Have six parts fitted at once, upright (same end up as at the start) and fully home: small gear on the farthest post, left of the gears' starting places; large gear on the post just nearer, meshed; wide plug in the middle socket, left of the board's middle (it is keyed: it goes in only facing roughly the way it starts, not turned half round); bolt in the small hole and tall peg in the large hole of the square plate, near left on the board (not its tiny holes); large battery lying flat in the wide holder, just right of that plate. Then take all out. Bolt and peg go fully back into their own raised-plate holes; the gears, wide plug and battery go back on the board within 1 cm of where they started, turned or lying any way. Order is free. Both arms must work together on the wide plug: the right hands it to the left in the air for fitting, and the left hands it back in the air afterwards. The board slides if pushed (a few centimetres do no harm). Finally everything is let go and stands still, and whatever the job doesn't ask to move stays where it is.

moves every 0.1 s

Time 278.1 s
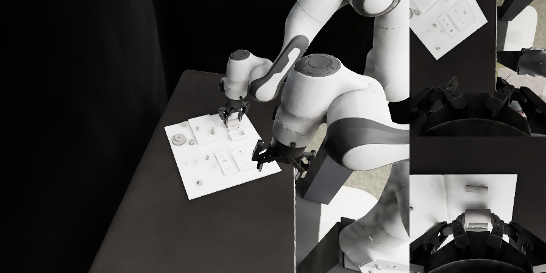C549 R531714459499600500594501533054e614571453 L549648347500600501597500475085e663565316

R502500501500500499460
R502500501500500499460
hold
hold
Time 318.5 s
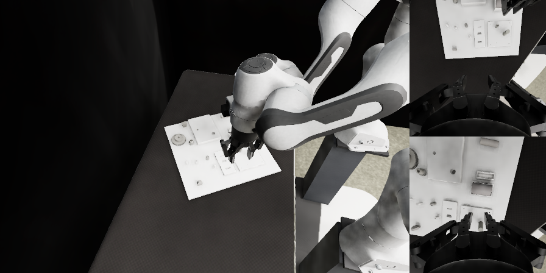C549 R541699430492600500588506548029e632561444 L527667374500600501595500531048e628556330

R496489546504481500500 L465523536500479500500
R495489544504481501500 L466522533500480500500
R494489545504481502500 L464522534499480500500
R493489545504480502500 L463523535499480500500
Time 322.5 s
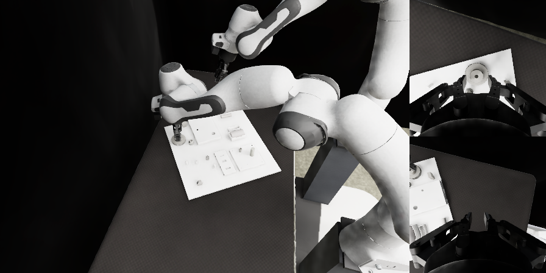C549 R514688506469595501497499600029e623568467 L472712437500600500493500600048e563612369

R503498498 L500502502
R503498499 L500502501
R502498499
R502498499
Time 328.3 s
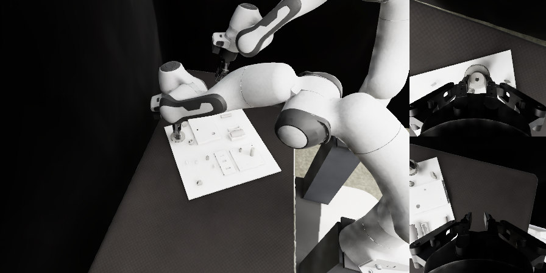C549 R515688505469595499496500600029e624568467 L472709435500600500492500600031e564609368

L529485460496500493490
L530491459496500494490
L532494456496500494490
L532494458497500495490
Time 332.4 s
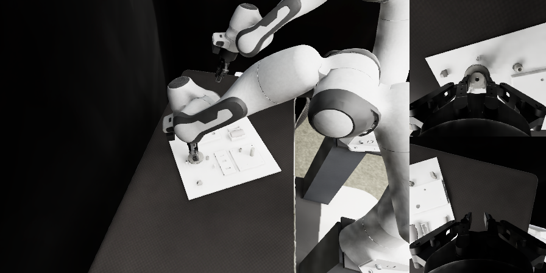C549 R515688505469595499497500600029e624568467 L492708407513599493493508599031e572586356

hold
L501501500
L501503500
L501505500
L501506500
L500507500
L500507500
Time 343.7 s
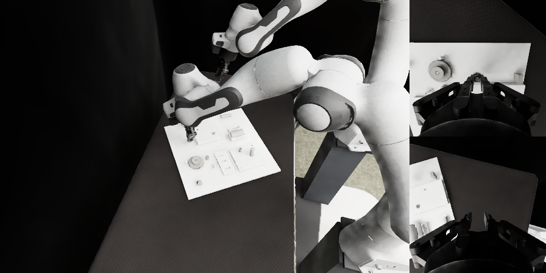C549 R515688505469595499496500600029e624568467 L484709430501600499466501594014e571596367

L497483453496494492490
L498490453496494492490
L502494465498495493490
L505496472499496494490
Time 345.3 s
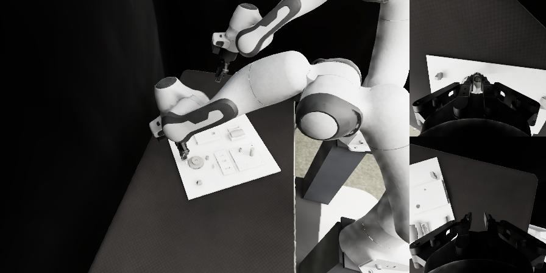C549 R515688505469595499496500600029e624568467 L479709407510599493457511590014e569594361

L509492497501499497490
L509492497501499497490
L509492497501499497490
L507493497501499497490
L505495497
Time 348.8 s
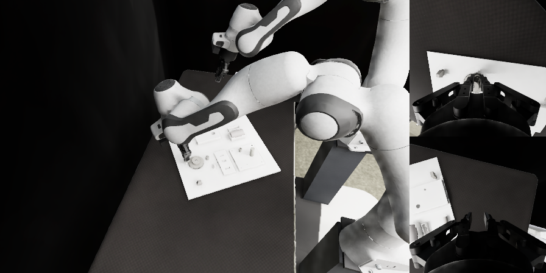C549 R515688505469595499496500600029e624568467 L482710406514599493457512589014e568594361

L495505502
L495506502
L495506502
L496505502
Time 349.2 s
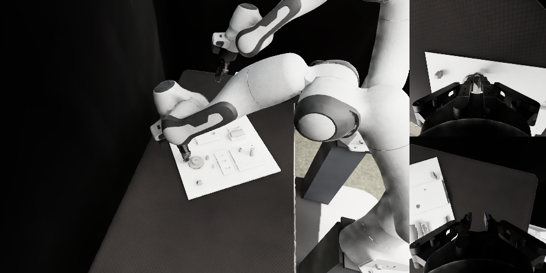C549 R515688505469595499496500600029e624568467 L482711407514599493457512589014e568595361

L496503501
L497502501
L497502501
L497502501
L498502501
L498502501
L498502501
L499502500502500504490
L500502500503500506490
L500503500505500509490
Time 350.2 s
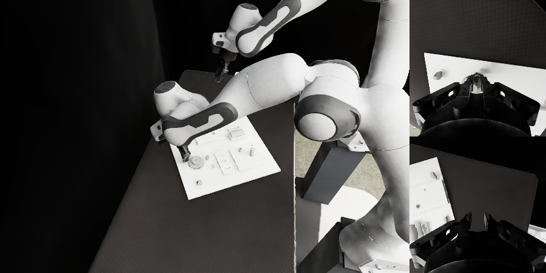C549 R515688505469595499496500600029e624568467 L481711407512599494456511589014e568594361

L501504500506501511490
L501505500506501511490
L501507500505501510490
L502508499504501508490
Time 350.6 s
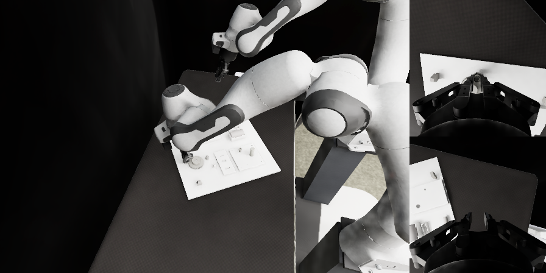C549 R515688505469595499496500600029e624568467 L481712406505600498456504590014e570591360

L503506499503501507490
L503501499502501505490
L503498499501501503490
L503498499
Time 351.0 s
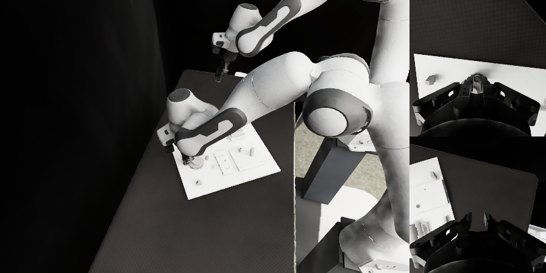C549 R515688505469595499496500600029e624568467 L481715406500600501456500590014e571590360

L503500499
L503501499
L503503499
L503503499
L503503499
L503503499
L503503499
L503502499
L503502499
L503502499
L503503499
R495502494500498501500 L502501499500501501515
R491505488499497502500 L500499500500501501515
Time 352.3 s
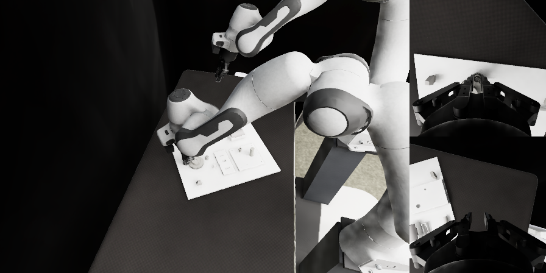C549 R515688505469595499496500600029e624568467 L481715407500600501456499590018e571590359

R484509478499495503500 L500491500500501501515
R477512472499494505500 L502482499500501500508
R471515467499493508500 L504473501501500496500
R467516465499492509500 L505465503503500492500
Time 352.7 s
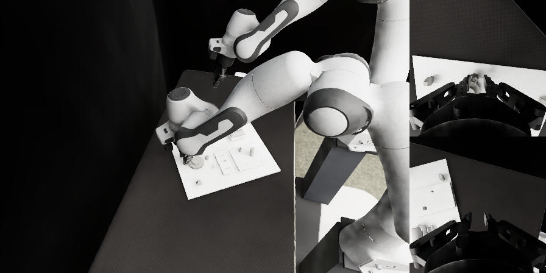C549 R510691496467594495491502600029e621570467 L480713408499600503456497590029e571590359

R470516469499493509500 L507464502503500490500
R469516470500493509500 L507462507504500488500
R468516470500492510500 L508464512504499486500
R469515470500492510500 L509467515504500486500
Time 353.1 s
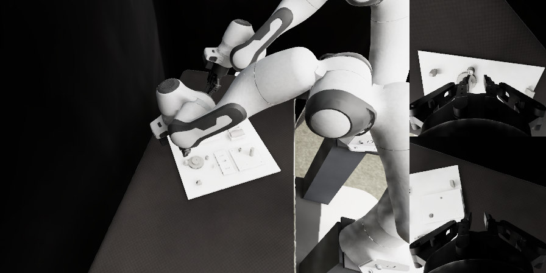C549 R502696486462592492484502599029e616573469 L480703411508599507454497589029e571589358

R468515468499492510500 L508469517504500486500
R467516468499492510500 L507473518504500486500
R468515471499493510500 L505477516504500487500
R467516470499493510500 L504481515503500488500
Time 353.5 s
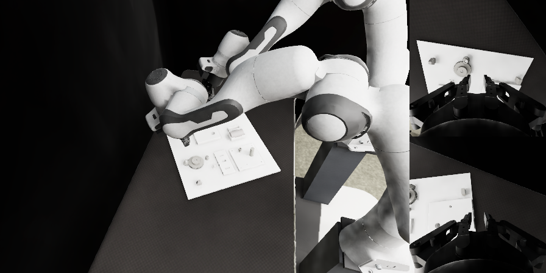C549 R496700476457589488477503597029e611578470 L481696416517598512453498588029e569590357

R468515471499493510500 L503484513503500489500
R469514473500493509500 L504485511502500489500
R476511481500495508500 L504488507502500491500
R478510485501495507500 L504490504501500493500
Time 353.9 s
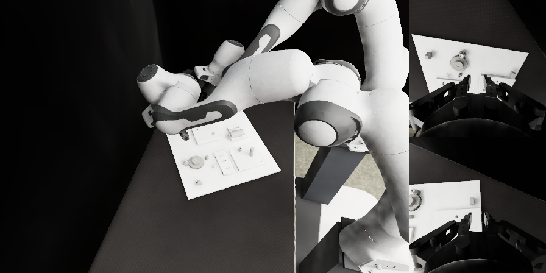C549 R488704466453586483471503596029e606584472 L480692420524596516452498588029e566594357

R481509487501496507500 L504492502500500494500
R482508488501496507500 L506493501500501495500
R483507488501496507500 L506493501499501495500
R485506490502496506500 L507493500499500495500
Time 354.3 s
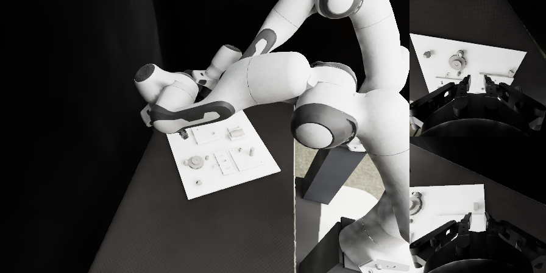C549 R485707462450585481469503595029e603588474 L480691421526595516453498588029e565596357

R487505492502497505500 L507493499499500495500
R488504493502497505500 L507493498499500495500
R488503493502497505500 L507493498499500495500
R489503493502497506500 L507493498499500495500
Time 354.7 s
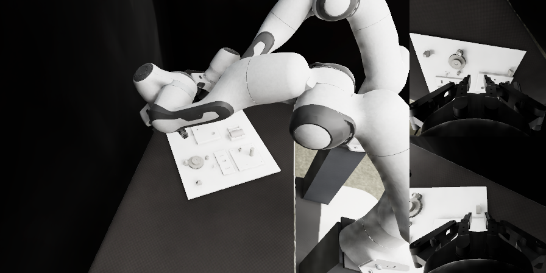C549 R482708460450584480467503594029e601590474 L480691422527595517453498588029e565597358

R490503494502497505500 L507493498499500496500
R492502496502498505500 L507494498499500496500
R493501499502498504500 L507494498499500496500
R494499500502498504500 L508495497499500496500
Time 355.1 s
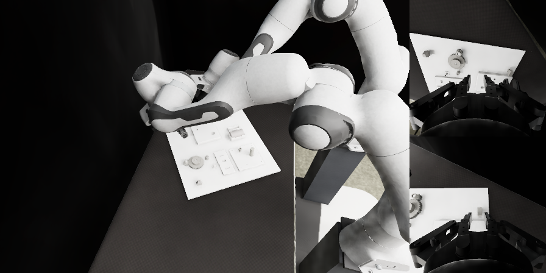C549 R481709459449583479466503594029e600591474 L480691422528595517453498588029e565597358

R495499500502498504500 L508495497499500496500
R495499500502499504500 L506495497499499497500
R496499499501499503500 L504496498
R498500500 L502498499
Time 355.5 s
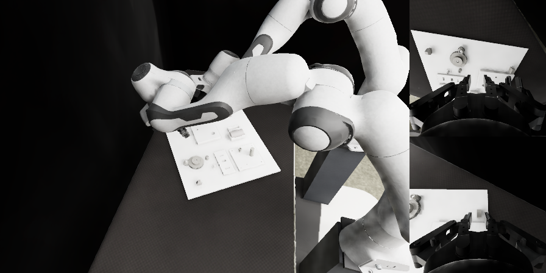C549 R480709459447582480465501594029e600592474 L481690421530594517453499588029e564597357

L502499499
hold
hold
hold
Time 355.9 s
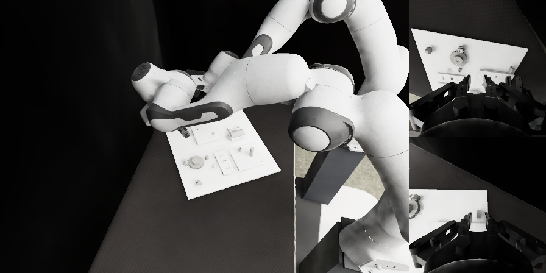C549 R480709459446582480465500594029e600592475 L482690421531594517452500588029e564597357

hold
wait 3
R501505500
R501509500
R501510501
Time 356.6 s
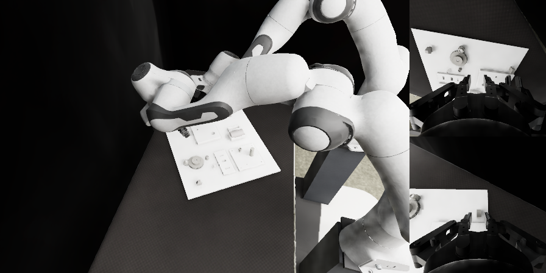C549 R480710459447582479465501594029e600593475 L482690421531594517452500588029e564597357

R500511502
R499510503
R498510503
R498510503
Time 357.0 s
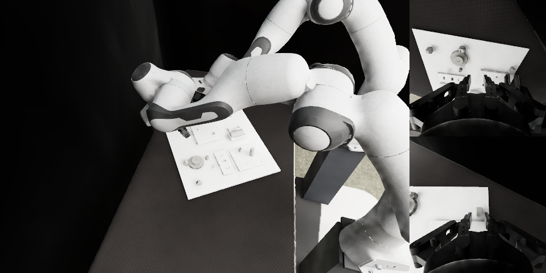C549 R481713459447582479465501594029e599594476 L482690421531594516452500588029e565597357

R497509503501499501500
R498506502
R498503502
R498501502
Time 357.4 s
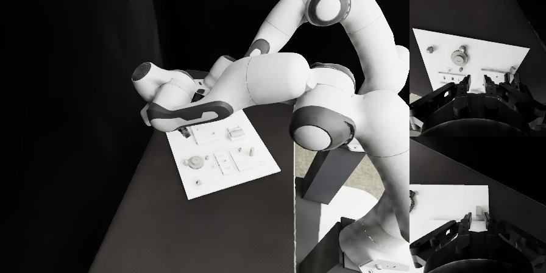C549 R481714459447582479464501593029e598596477 L482689421531594516452500588029e565596357

R498500501
R498500501
hold
hold
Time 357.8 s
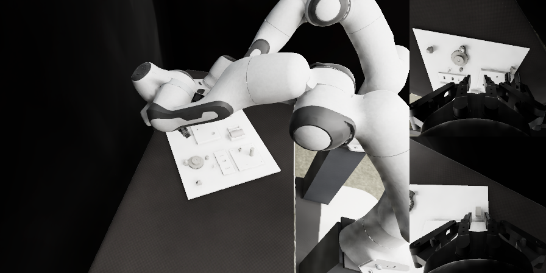C549 R480714460446582479464500593029e598596477 L482689421531594516452500588029e565596357

hold
hold
hold
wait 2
R501500500500500500471 L500500501500500500515
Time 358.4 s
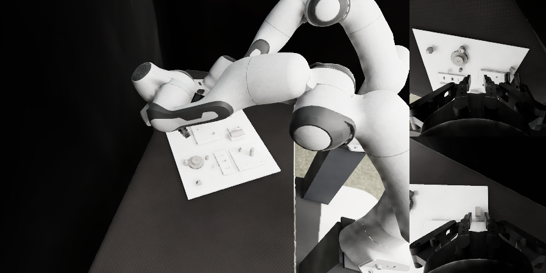C549 R480715460446582479464500593029e598596477 L482689421530594516452500588029e565596357

R501500500500500500471 L500500501500500500515
R501500500500500500475 L500500501500500500513
R501500500500500499484 L500500500500500500505
R501495500500500499489
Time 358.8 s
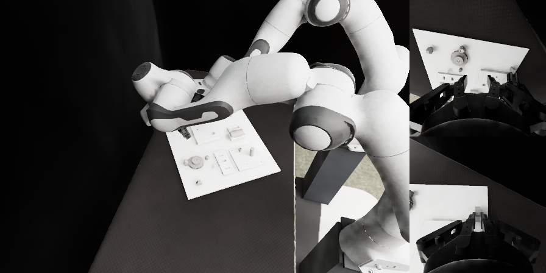C549 R480714460446582479464500593011e598596477 L482689421530594516452500588044e565596357

R501490500500500499489
R501482500500500499489
R502474499
R509467491500499499490
R517464484499497498490
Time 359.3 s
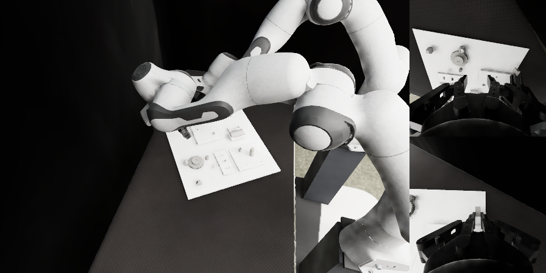C549 R478710460444581480464498593011e598595476 L482689421530594516452500588044e565596357

R530469473499496497490
R541475467499495496490
R544482468500495496490
R547485467501496496490 L504502503
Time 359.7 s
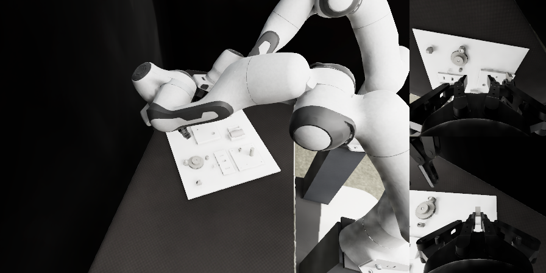C549 R484702450445580475459500591011e603588475 L482689421530594516452500588044e565596357

R547486468501496497490 L510504506
R543487473502497497490 L512505506
R542487474502497497490 L519506509
R540487477502498498490 L522506510
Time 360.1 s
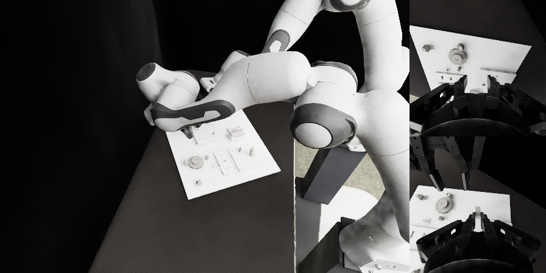C549 R492699441447581473455501589011e607583473 L485692423530594516453500588044e566595358

R537488480502498498490 L523504510
R532490485 L523504510
R527493491 L522503509
R523494495 L520502508
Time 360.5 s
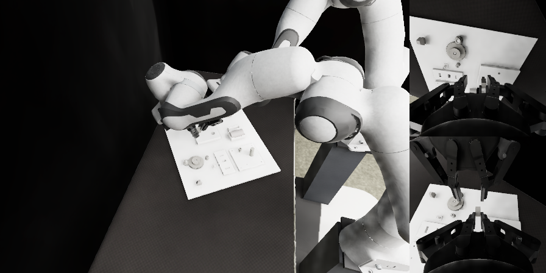C549 R498697435448581472453500588011e610579471 L490694426530594515453501588044e568593359

R520496497501500498490 L518501507
R518496499 L516500507
R517497499 L514499507
R516497500 L513499507
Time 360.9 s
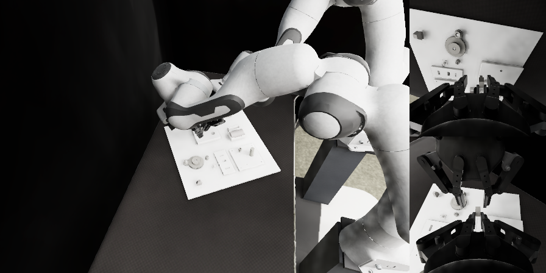C549 R499696433448581471452501588011e611578471 L494695427529595514453501588044e570591359

R516498499 L512499507
R516497498 L512500507
R515498499 L509499506
R514498501 L507498505
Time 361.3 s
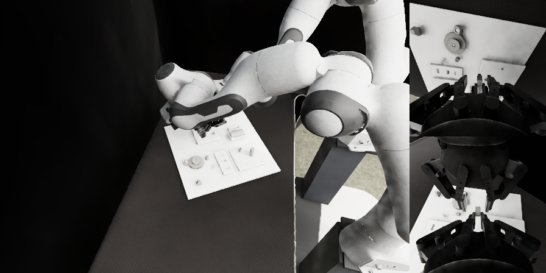C549 R500696432449581471452501588011e612578471 L496696428529595514453501588044e571590360

R513498502 L504497505
R513498503 L503496504
R512498503 L503496505
R512499502 L503497505
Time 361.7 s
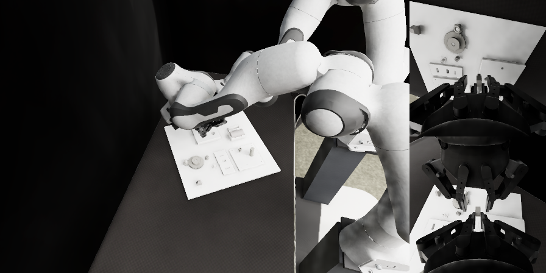C549 R501696432449581471452501588011e612577471 L497696429530594515453501588044e571590360

R511499502 L503497504
R508498501 L502498502
R504498501
R501499501
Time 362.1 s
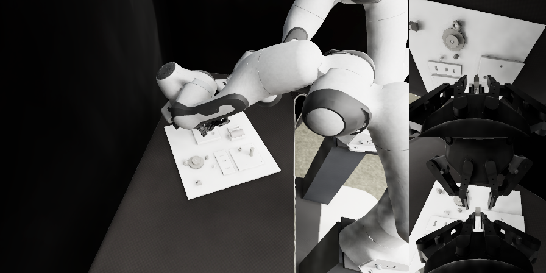C549 R504695433449582473453500588011e614575470 L497695430530594516452500588044e572589359

hold
hold
R498502499
R498502499
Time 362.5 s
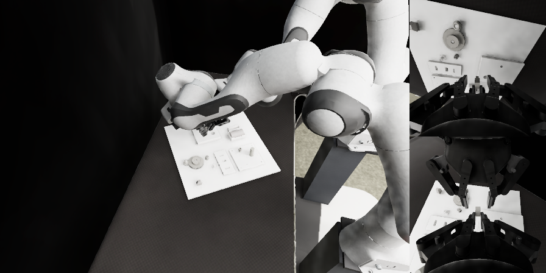C549 R504695433449582473453500588011e614575469 L497695429530594516452500588044e571589359

R499502499
R499502499
R498502499
R498502499
R499502499
R498502499
R498501499
R498500499
R498500500
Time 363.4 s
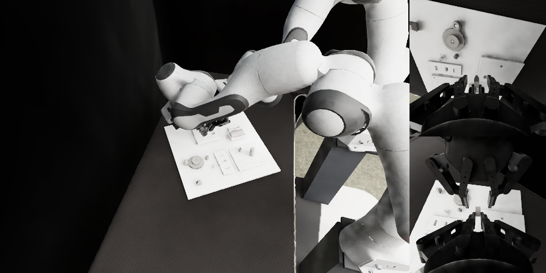C549 R504696433450582473453500588011e614575470 L497695429530594516452500588044e571589359

R497499500
R498499500
R498499500
hold
hold
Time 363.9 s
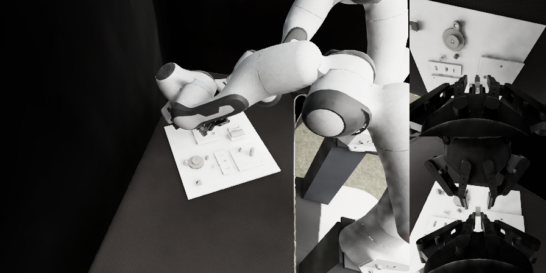C549 R504695433449582473453500588011e614575470 L497695429530594516452500588044e571589359

hold
hold
L500500500500500500460
L500500500500500500460
L500500500500500500460
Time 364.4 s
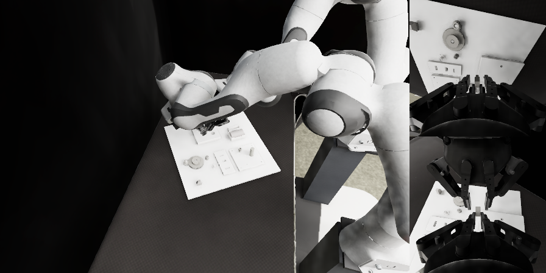C549 R504695433449582473453500588011e614575470 L497695429530594516452500588029e571589359

L500500500500500500467
L500500500500500500476
L500500500500500500485
L500500500500500500489
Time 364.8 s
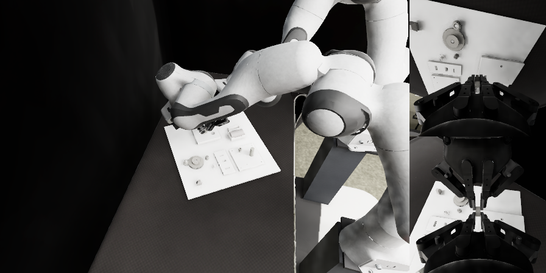C549 R504695433449582473453500588011e614575470 L497695429530594516452500588011e571589359

L500500500500500500489
R500500500501499500521 L500500500500500500489
R500500500501499500521
R506499503500499500521
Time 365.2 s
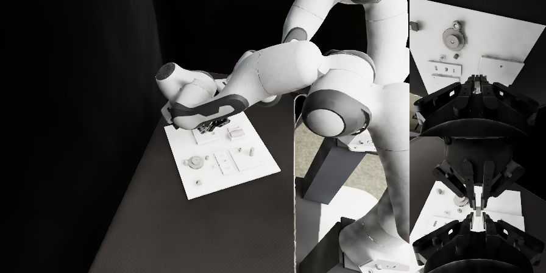C549 R503695433449582473452500588025e614575470 L497695429530594517452500588011e571589359

R512498507500500500512
R518497516 L495500496
R525497524 L490500492
R524497535501502498500 L492502485501502499490
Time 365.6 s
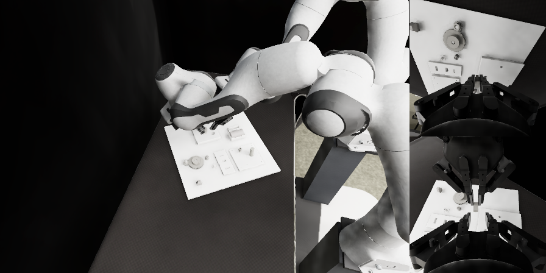C549 R505694435449581472452501588032e616575473 L497695429530594517452500588011e571589359

R521496544502504496500 L495504480502503499490
R517497541503505496500 L499505480503504499490
R515495542503507495500 L511507479504505498490
R514494542504508494500 L520507479506506497490
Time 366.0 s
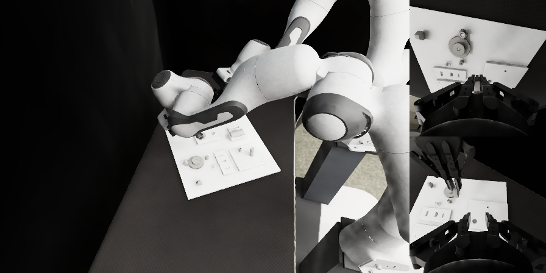C549 R508694449450583474457502590032e622573478 L496697423532593518454499589011e570589356

R513493545504509492500 L527506478507506497490
R511493534503508494500 L523502484506505498490
R509492537503510493500 L525501482506505499490
R508492540502511493500 L527501482507505499490
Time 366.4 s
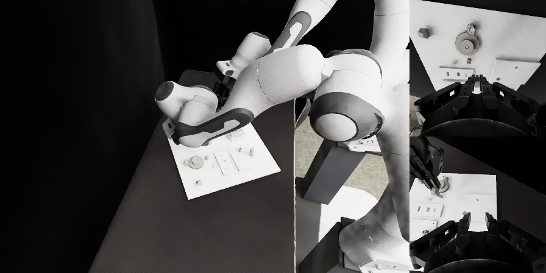C549 R510693460453586479462502592032e625571476 L502700417535591521458496590011e572585353

R508492547503512492500 L531503479508506498490
R507492537502510494500 L524501483506505499490
R506492538503510494500 L521504484505504499490
R506491538502511494500 L519506487505504500490
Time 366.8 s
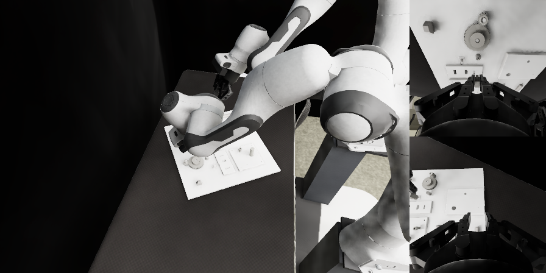C549 R511692472457589484469502595032e626570475 L508702412538590523461492592011e574581350

R506491544503512493500 L520509488505504500490
R505491534502510494500 L515507491505503500490
R504491536502510494500 L512507492504503500490
R504490537502511494500 L510507494504503500490
